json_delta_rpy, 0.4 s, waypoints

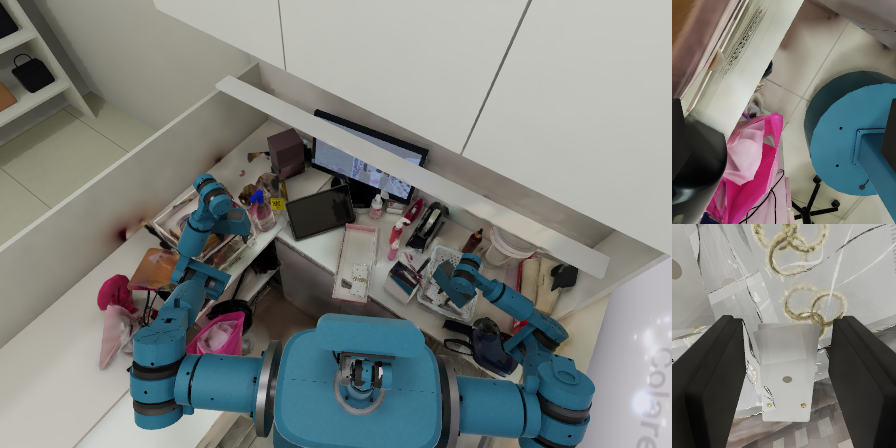R 408 -327 52, 4 -3 -100, -79 -61 -2, 31. L 470 405 230, 4 -3 -100, -2 -100 3, 72. Camera -110 48 1288, 53 2 -85, 8 -100 2

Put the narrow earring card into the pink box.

{"right": {"position": {"x": -0.3, "y": -2.1, "z": -1.5}, "rotation": {"roll": -0.3, "pitch": 0.0, "yaw": 0.0}, "grip": 0.41}, "left": {"position": {"x": 0.2, "y": -0.2, "z": 0.0}}}
